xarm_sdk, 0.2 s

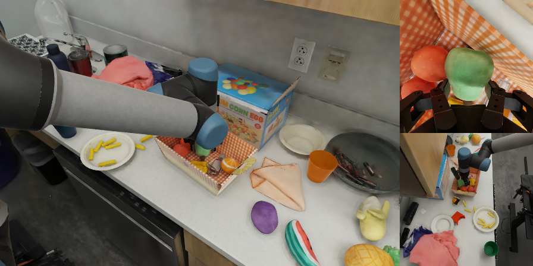R 606 -62 50, 1 0 -100, 53 -85 1, 53. Camera 105 -404 672, 60 43 -68, 58 -82 0
arm.set_servo_cartesian([606.1, -61.8, 49.5, 179.6, -0.6, 31.8])
arm.set_gripper_position(527)

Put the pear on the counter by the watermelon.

arm.set_servo_cartesian([605.6, -62.6, 45.2, 179.8, -0.1, 31.7])
arm.set_gripper_position(120)
